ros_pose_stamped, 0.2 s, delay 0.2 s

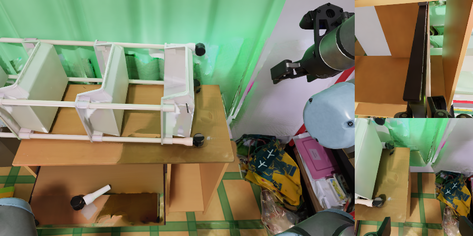R 376 -360 412, 46 0 -89, 1 -100 1, 88. L 210 425 -105, 74 -64 -18, 14 -11 98, 21. Camera -56 -12 847, 60 -9 -80, -9 -100 4
right_pose: {position: {x: 0.3760, y: -0.3595, z: 0.4118}, orientation: {x: 0.972, y: 0.005, z: 0.236, w: 0.003}}
right_gripper: {position: 0.0876}
left_pose: {position: {x: 0.2101, y: 0.4254, z: -0.1052}, orientation: {x: 0.697, y: 0.320, z: 0.265, w: 0.584}}
left_gripper: {position: 0.0211}

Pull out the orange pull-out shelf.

left_pose: {position: {x: 0.2091, y: 0.4255, z: -0.1052}, orientation: {x: 0.697, y: 0.319, z: 0.265, w: 0.584}}
left_gripper: {position: 0.0545}
